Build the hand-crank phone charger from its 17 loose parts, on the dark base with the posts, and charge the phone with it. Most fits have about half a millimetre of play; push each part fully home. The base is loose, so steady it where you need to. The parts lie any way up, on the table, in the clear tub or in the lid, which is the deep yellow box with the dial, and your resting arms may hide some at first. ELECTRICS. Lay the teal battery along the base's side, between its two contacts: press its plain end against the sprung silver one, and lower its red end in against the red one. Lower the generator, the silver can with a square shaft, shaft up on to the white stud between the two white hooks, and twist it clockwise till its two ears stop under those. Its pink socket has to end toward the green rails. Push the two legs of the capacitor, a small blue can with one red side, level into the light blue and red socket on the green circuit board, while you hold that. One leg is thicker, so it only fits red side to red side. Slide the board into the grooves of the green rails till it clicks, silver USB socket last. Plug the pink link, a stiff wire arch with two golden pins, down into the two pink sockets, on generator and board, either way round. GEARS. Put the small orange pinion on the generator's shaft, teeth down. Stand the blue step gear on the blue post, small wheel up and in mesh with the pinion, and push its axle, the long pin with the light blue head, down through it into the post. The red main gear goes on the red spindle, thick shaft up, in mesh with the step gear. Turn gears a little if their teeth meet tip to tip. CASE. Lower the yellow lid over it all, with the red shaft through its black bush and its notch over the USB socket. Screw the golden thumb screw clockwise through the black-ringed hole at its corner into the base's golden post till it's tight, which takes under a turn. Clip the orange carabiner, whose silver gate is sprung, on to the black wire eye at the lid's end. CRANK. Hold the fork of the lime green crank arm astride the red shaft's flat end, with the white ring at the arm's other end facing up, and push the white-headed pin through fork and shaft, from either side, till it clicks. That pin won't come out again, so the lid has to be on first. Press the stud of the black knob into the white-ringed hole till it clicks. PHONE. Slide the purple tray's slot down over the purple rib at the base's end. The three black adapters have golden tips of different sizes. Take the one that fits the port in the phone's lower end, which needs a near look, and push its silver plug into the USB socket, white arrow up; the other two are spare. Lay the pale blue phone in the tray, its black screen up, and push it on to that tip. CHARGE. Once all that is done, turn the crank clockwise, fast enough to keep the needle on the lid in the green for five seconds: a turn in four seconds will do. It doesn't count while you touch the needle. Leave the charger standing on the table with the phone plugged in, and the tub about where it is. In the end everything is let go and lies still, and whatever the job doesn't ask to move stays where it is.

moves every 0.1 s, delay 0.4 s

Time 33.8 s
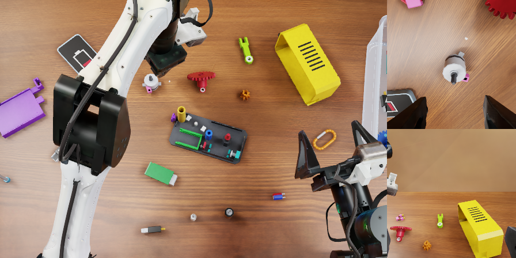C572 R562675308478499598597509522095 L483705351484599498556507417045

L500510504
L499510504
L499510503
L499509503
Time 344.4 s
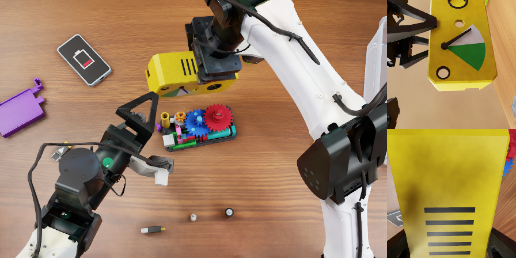C572 R505682339469595502522510403061 L484680321548516586468595501094

R499482498504500503490 L510486509504502499500
R499487498502500502490 L508486507504502499500
R498495498 L507487505503501499500
R498501499 L507487504503501499500
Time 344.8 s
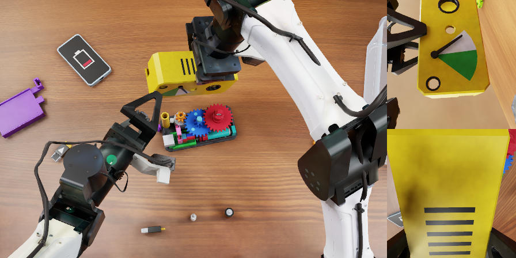C572 R505681339468595503519510402061 L485682322549517586466594500094

R497502500 L506487504503501499500
R498502501 L505487505503501499500
R499502501 L504490504
R499501501 L503496502
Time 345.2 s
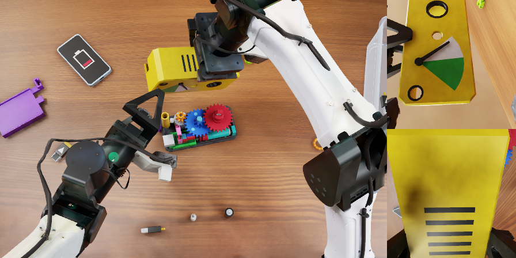C572 R505677339467594506519513403061 L486682323549517585466594501094

R499502501
R499503501
R499504501
R499504501
